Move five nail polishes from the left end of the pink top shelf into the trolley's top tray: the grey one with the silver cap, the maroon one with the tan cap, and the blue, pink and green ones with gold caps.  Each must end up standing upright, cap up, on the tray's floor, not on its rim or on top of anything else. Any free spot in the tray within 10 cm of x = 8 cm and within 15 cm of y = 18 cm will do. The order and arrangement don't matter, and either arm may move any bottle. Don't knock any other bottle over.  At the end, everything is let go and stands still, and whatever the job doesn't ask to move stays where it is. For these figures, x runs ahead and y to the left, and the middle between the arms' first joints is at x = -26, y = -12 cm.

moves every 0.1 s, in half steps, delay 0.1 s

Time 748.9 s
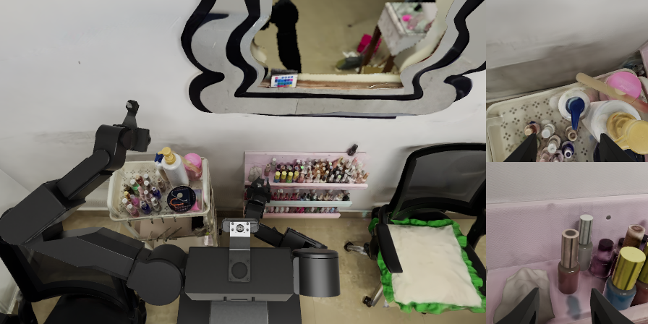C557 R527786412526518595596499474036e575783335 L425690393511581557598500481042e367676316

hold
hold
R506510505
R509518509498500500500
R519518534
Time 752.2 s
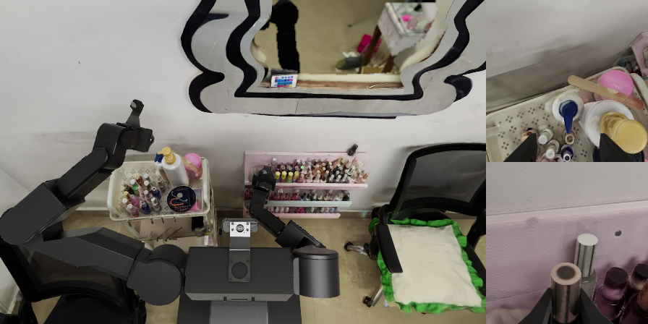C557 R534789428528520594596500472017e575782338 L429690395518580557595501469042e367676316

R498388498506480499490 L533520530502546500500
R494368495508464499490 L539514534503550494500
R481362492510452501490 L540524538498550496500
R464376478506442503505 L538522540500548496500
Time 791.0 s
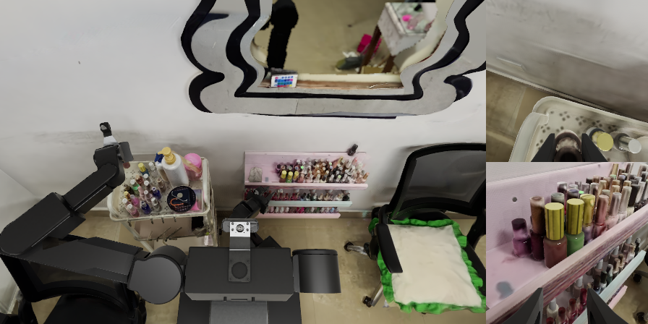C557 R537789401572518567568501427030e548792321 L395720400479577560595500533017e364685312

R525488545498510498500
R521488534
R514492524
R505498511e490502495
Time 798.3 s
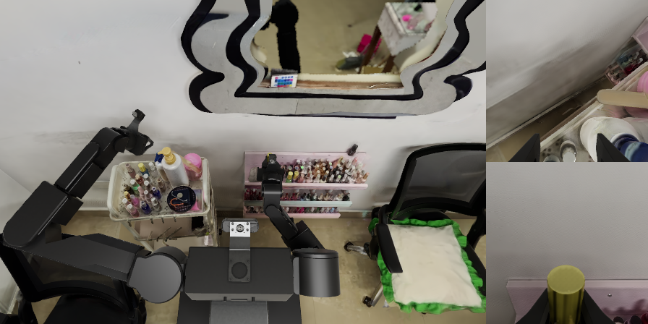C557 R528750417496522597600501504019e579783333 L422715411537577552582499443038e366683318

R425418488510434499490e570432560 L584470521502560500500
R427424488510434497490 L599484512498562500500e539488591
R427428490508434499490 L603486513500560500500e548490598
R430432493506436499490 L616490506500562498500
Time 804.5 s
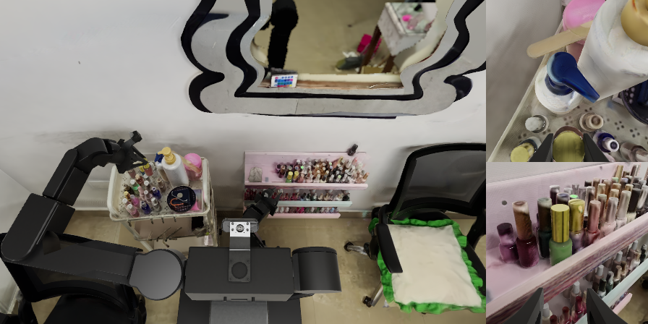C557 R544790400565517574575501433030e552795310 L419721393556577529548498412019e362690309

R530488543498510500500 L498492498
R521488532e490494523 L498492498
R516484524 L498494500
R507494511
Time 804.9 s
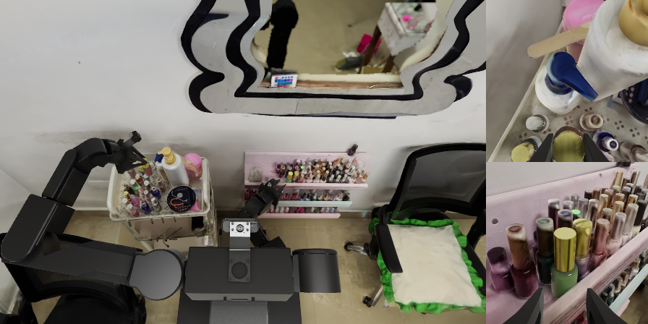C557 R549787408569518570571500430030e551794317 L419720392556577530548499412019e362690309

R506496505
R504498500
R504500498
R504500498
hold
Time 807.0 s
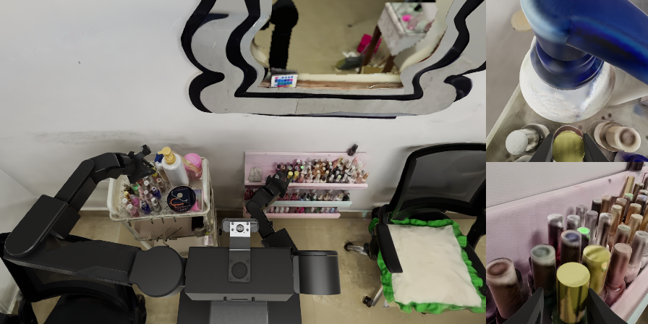C557 R558789418570517570571501429030e556791324 L421741395556575534549503413019e362692312

R498502498 L503518492494502499490
L503518492494502499490
L503518494494500499490
L503518494
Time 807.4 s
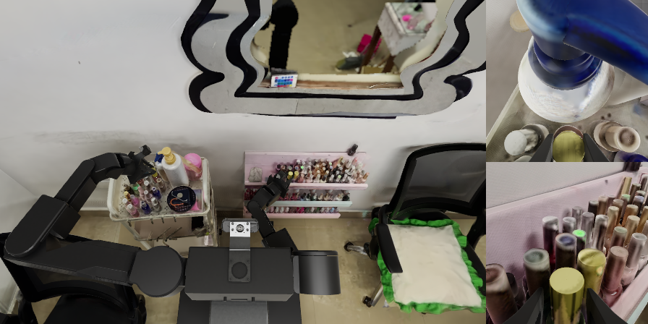C557 R558789418570516569570501429030e556791324 L421742395556576534549502413019e362692312

L502512496
L502504498
hold
hold
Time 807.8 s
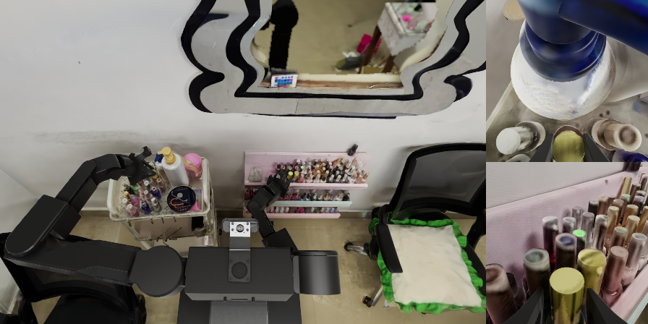C557 R558789418570516570570501429030e556792324 L421743394556576532549501413019e362693312

hold
R498502498498500500478 L502502500500500500514
R500504498498500500478 L502500500500500500512
R500502500500500500488 L500500500500500500510
R500502500500500502489
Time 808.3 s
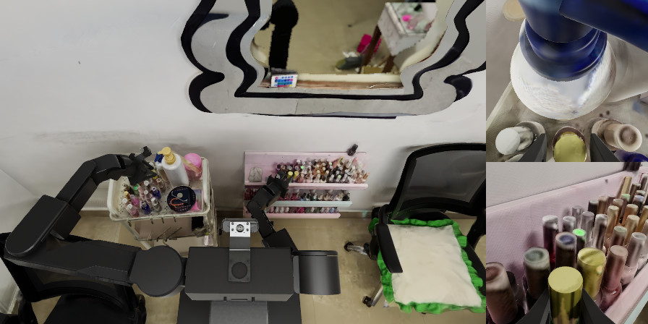C557 R558789418570517569570500429019e556792324 L421743394556576532549501413029e362693312

R500502500500500502489
R500502500500500500489
R500498500 L500498500
R500492502 L500494500
R502470502 L502478500
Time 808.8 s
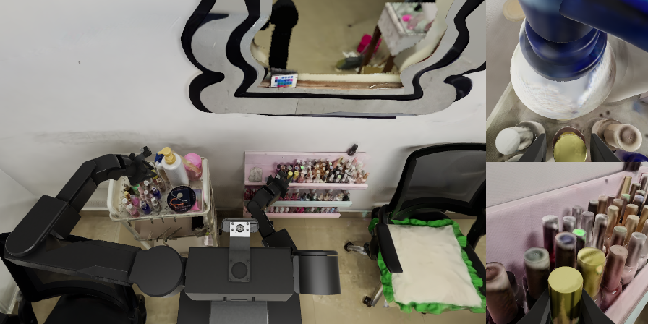C557 R558789417570517569570500429019e556792324 L421744394556576532549501413029e362693312

R502450502 L502462502
R504412504504490500490 L501438508502504500500
R506382505506482501490 L500414516506504501500
R506360503512470499490 L500400540510510499500
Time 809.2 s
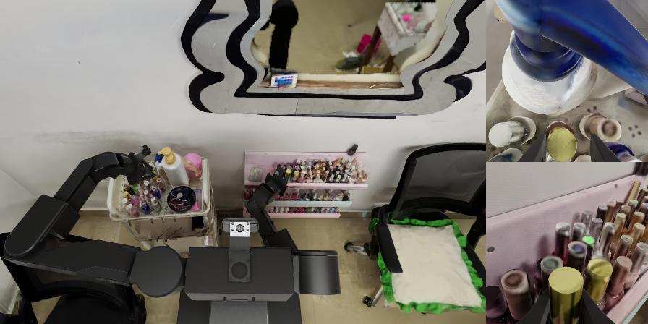C557 R555782418565522573575497434019e558791324 L421739393556578527548497412029e363692313

R498356502512458499490e602476523 L499400552508518499500
R472366497514444499490e614468528 L496406576508522501508
R448370497516436498490 L499410588506526499508
R427394488514434499490 L515422586506526499507
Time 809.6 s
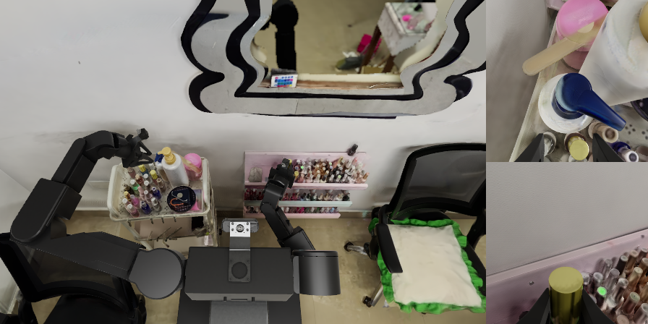C557 R551763418538523590592499461019e574788326 L423723400561577518531497405034e367687323

R415404489512434501490 L530432582506526501500
R417410487512436499490 L559448552504524500500
R417410489512436499490 L578460542504520502500
R419414487510436497490e567436555 L599468516504522500500
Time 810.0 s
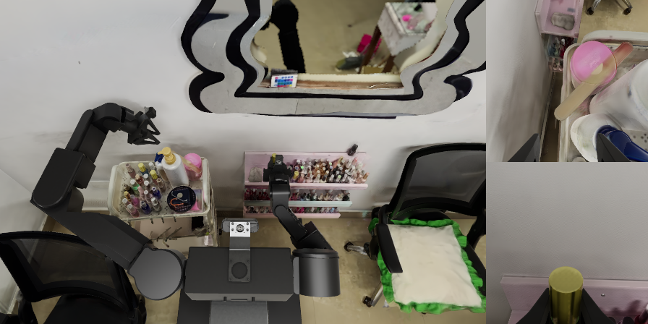C557 R533750416491522597600502509019e587781331 L432713411564576506512499401038e377681342

R421416490510436497490e560430561 L610472510504522500500
R422418492512436497490 L615478498504522502500e551466548
R424424494510438499490 L622480491504524500500e553468546
R428430498506440499490 L620486484504524504500
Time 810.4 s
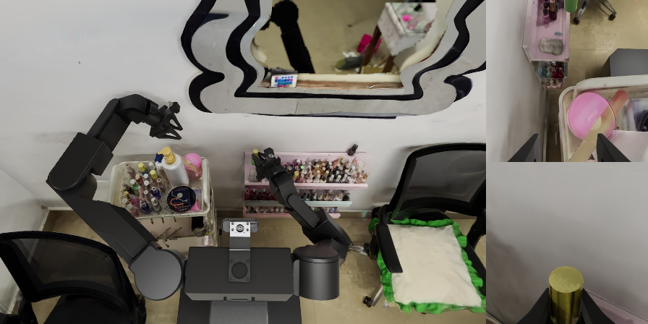C557 R512737411443519580582502557019e596769341 L452709413566575498499498400038e386677353

R435430509506444499490 L619492482504522502500
R436432513506446499490 L609496481504520500500
R430436515504444498490 L603496481502518500500
R434444517502450498490 L582508484502514502500
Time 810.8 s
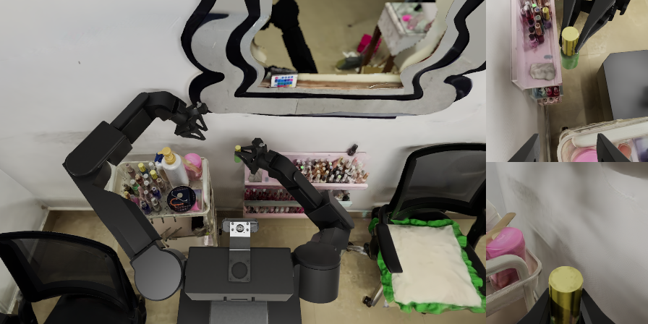C557 R496725408413518546547501588019e596758354 L474708411565576491487500401038e396674361

R436454515502456498490e464428573 L568516485502510502500
R458472516500472498490 L548514487
R476484520500486498490 L533512487
R489492511498494500490 L523508490
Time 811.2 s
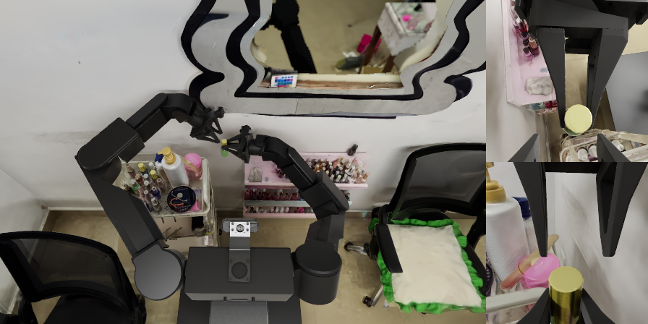C557 R485717408404517520520499598019e591747365 L485711410564576489483500401038e401674365

R495494510 L517506490
R499490506 L513502493
R500490504 L509500493
R500490504 L509498495
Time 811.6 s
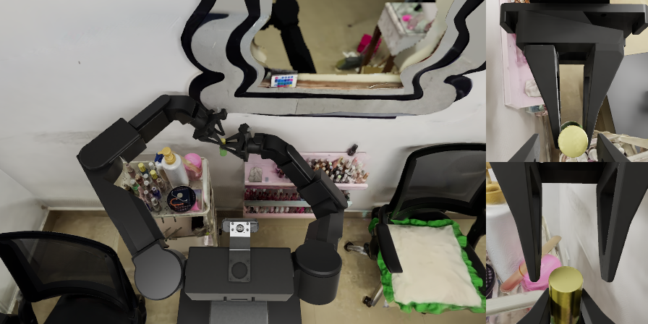C557 R484718409403518518518501598019e590746367 L486712409564576489483500401038e402675366

R500490502 L509498495
R500492502 L509498495
L509498495
L506500497
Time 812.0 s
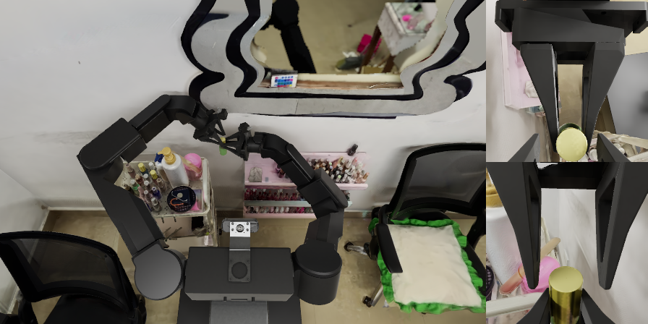C557 R484716409403518518518500598019e590745367 L487712409563576489482500402038e402675366

hold
hold
hold
hold
L500500498500500500470
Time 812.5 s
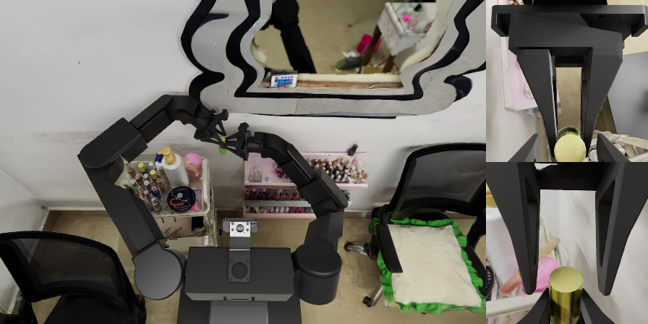C557 R484716409403518518518500598019e590745367 L487712409563577488482500402038e402675366

L500500498500500500470
L500500500500500500481
L498500500500500500490
L498500500500500500490
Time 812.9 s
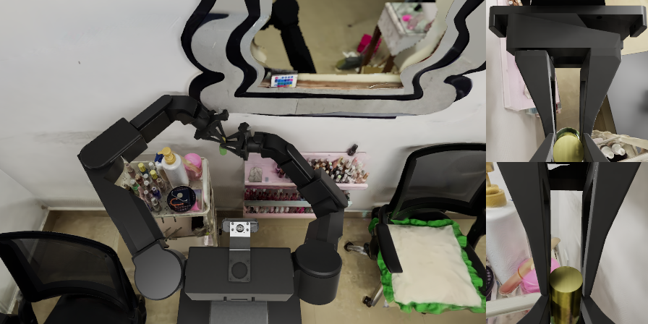C557 R484716409403518518518500598019e590745367 L487712408563577488482500402019e402675366

L500500500500500500490
R502500500502500500514
R502500500502500500512
R502502502500500500510
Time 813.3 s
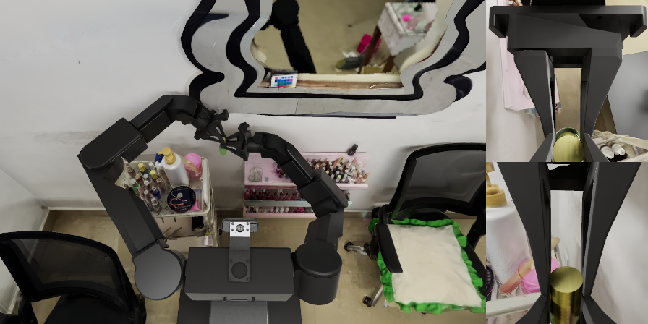C557 R484716409403518518518500598024e590745367 L487712408563577488482500402019e402675366

R502500502
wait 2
R510502499 L490498503
R518502498 L481496504
R541506492 L452494513500486500490
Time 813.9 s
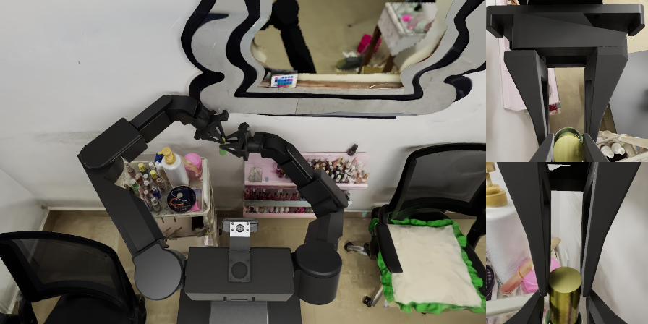C557 R484716409403518517518500598029e591745367 L487712408563577488480500402019e401675366

R562512488 L423494522498472498490
R574514488 L381492526500452498490
R570518483 L365496526500440500490
R552514485 L359492517504436500490
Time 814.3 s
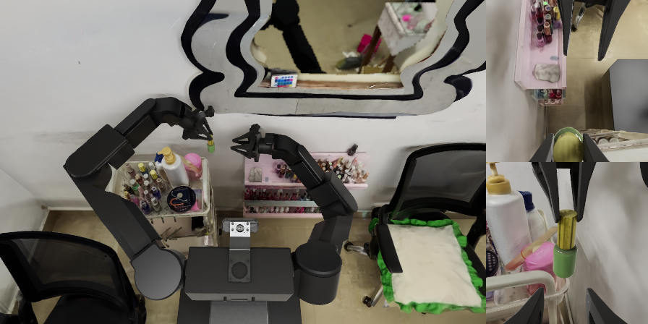C557 R497718407403518518518500598029e599745362 L469713414564577505509498400019e390677356

R535510490 L364488516504432500490
R515504492 L369494504502432500490
R505504490 L373496501502430500490e434524401
R503504492 L382500492502432500490e443526408
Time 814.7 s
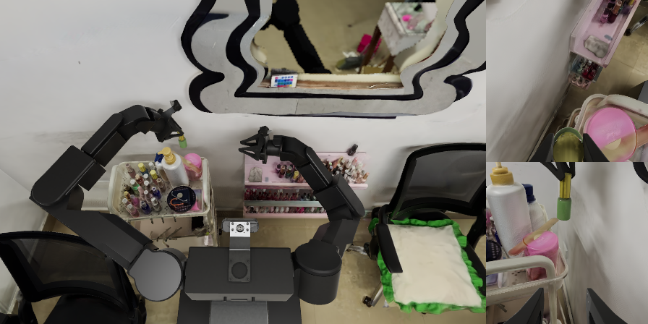C557 R501719407403518518518499598029e603745359 L446713418555577533552499415019e376678339

R503504492 L391498487502434498490
R503506494 L398502479502434500490
R503506494 L400496475502432500490
R503504494 L412504457502434500490
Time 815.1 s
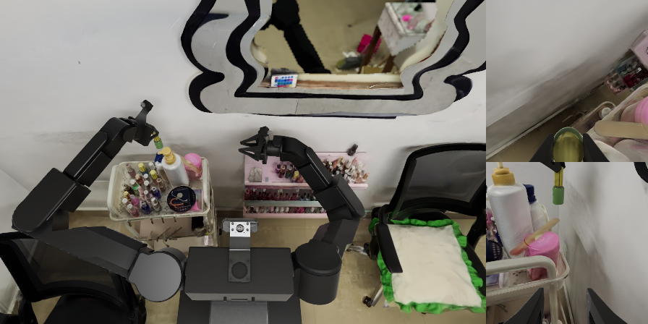C557 R501719407403518518518500598029e603745358 L423714418531577556588499452019e368682324

R502500496 L423506446502434502490
L437506429502436500490
L445506426502436500490
L448510424500438500490
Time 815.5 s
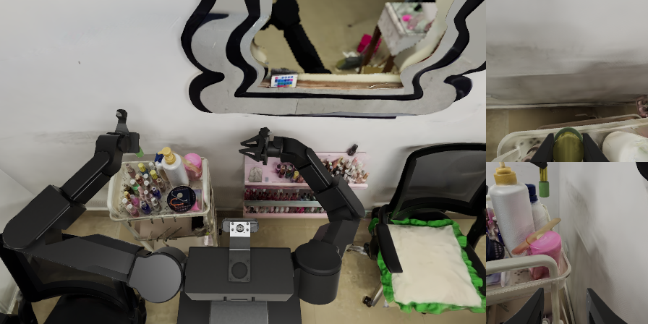C557 R501719406403518518518500598029e603745358 L404716406494577564600500510019e365684315

L449510428500440500490
L458512441502452500490
L469514454500464500490
L479514472500478500490
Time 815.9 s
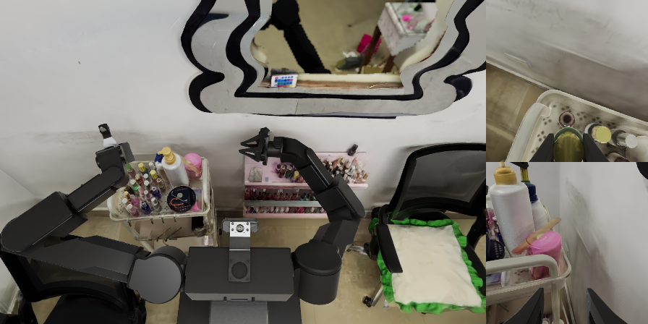C557 R501719406403518518518500598029e603746358 L395718396473577558591500542019e364684314

L491508487500492500490
L497504494
L494500495
L494500497
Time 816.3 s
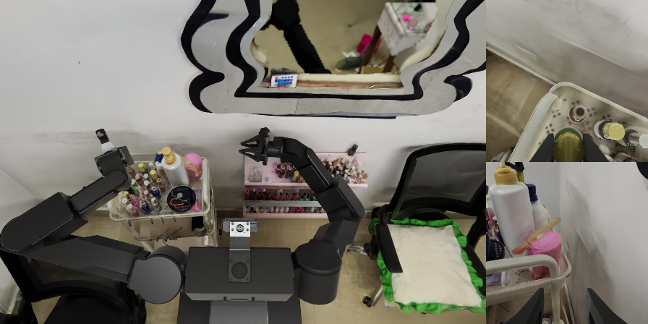C557 R501719406403518518518500598029e603746358 L394720393469577556588500548019e365684314

L494500497
L494498497
L494498497
L494498497
L494498497
L496498500
hold
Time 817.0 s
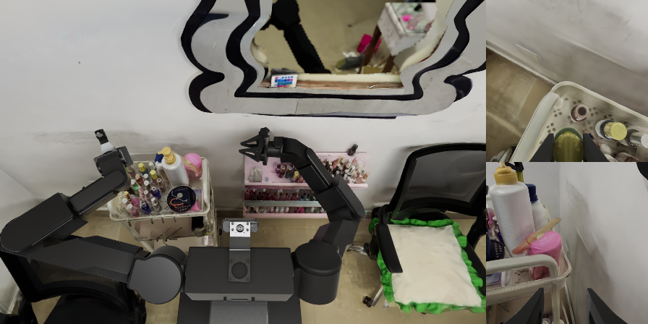C557 R501719406403518518518500598029e603746358 L393720393469577556588500548019e364684313

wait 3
L500512498
L500524498
L503556494
L505586488
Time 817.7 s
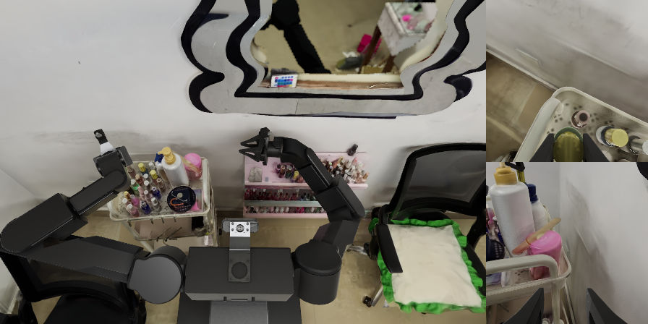C557 R501719406403518518518500598029e603746358 L393721394468575558587499549019e364685313

L507596487494502499490
L507592489
L507574495
L505558494
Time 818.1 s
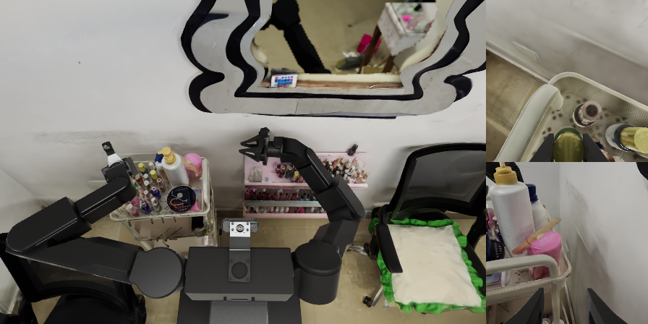C557 R501719406403518518518500598029e603746358 L393739393468575557587500549019e363691315

L502532496
L502522496
L500512498
L500510496
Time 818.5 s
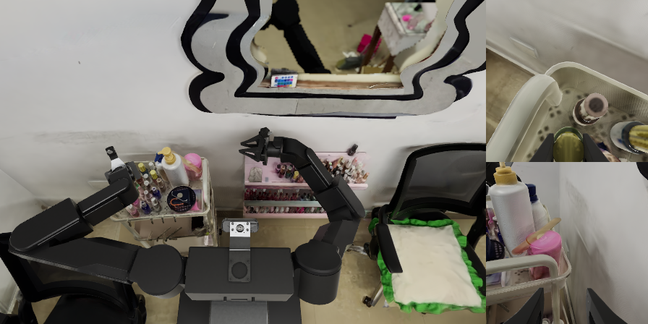C557 R501719406403518518518500598029e603746358 L393742393468575557587500549019e363694316

L500508496
L500508496
L500508496
L500508496
hold
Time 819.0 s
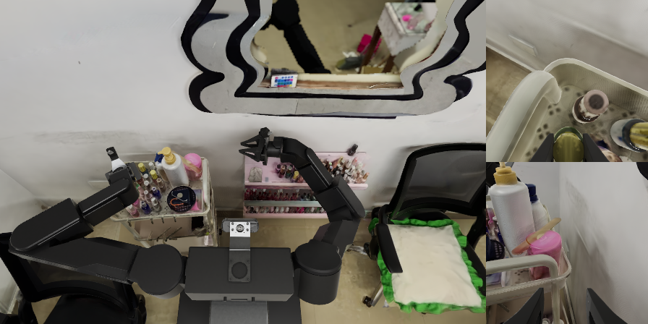C557 R501719406403518518518500598029e603746358 L393743393468576557588500548019e363694316

hold
hold
L500502500498500500514
L500502500498500500512
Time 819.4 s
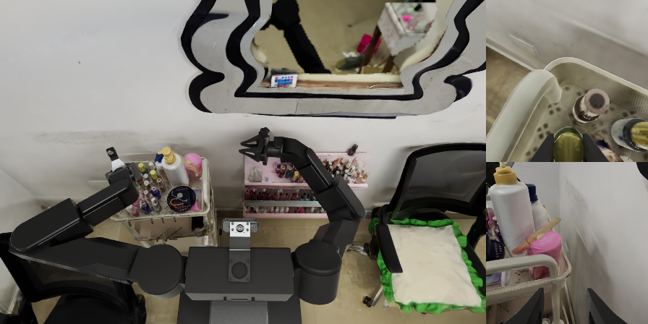C557 R501719406403518518518500598029e603746358 L393743393469576557587500548020e363694316

L500500500500500500510
L500496502
hold
hold
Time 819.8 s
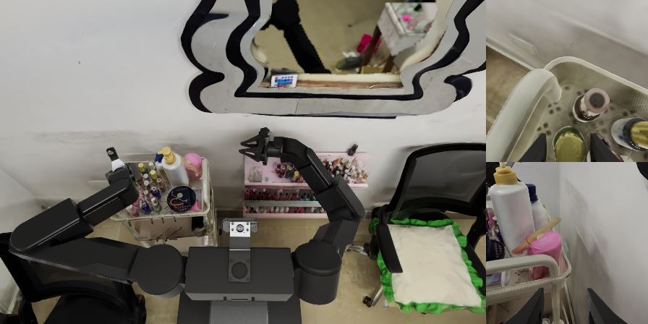C557 R501719406403518518518500598029e603746358 L393743393469576557587500548029e363694316

L500494500
L500488502
L500468502
L497444506
L499416506
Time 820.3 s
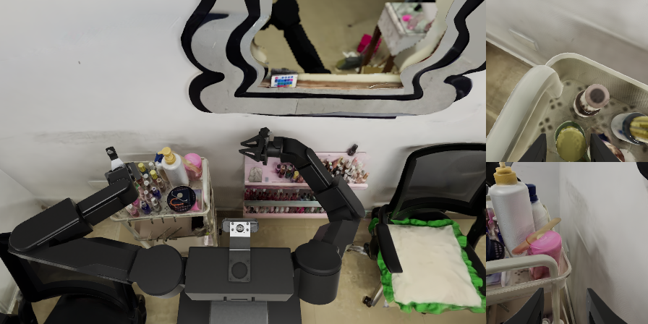C557 R501719406403518518518500598029e603746358 L394741392469578555587500548029e363692315

L500404504
L501404508
L499414510
L501438512
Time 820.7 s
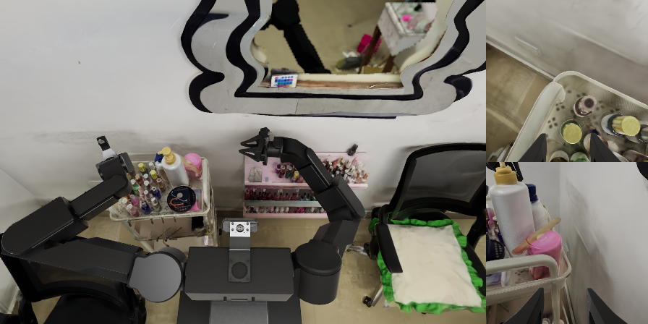C557 R501719406403518518518500598029e603746358 L393725391470578555587500549029e364687312

L501454514
L501478510
L501484508
L503488508
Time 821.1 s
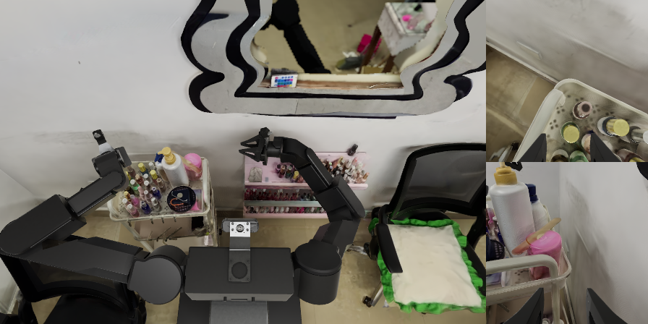C557 R501719406403518518518500598029e603746358 L393719392469578555587500549029e364684312

L503488508
L503488508
L503488508
L501492506
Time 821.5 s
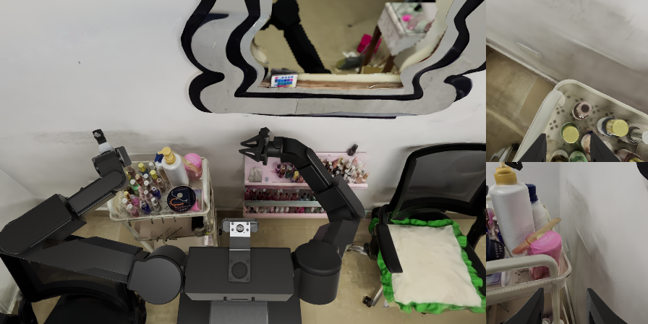C557 R501719406403518518518500598029e603746358 L393718392469577555587500549029e364684312

L500496504
L500498502
hold
hold
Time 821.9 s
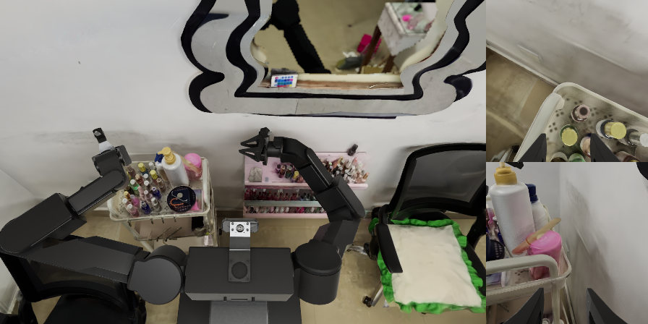C557 R501719406403518518518500598029e603746358 L393717393469577556587500549029e364683312

hold
hold
hold
hold
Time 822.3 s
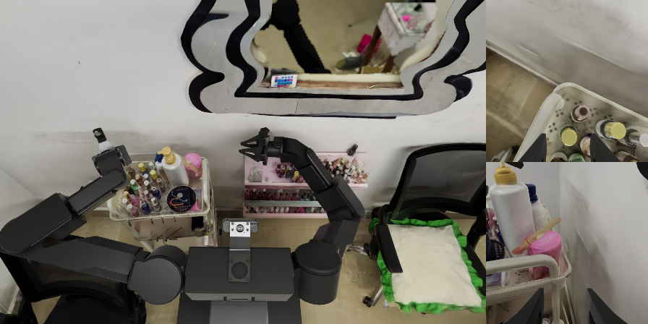C557 R501719406403518518518500598029e603746358 L393717393469577556587500549029e364683312

hold
hold
hold
hold
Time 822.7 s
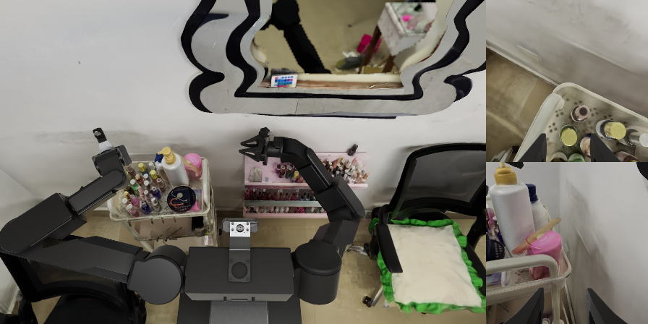C557 R501719406403518518518500598029e603746358 L393717393469577556587500549029e364683312

hold
hold
hold
hold
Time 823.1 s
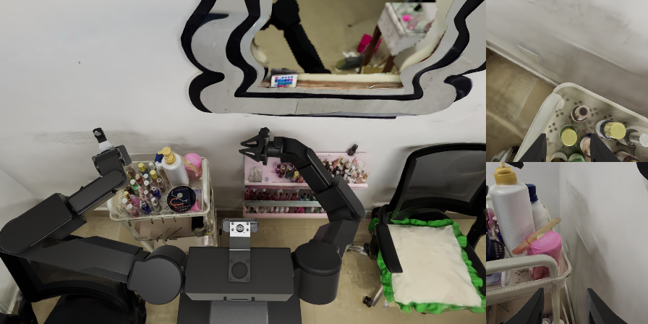C557 R501719406403518518518500598029e603746358 L393717393469577556587500549029e364683312

done
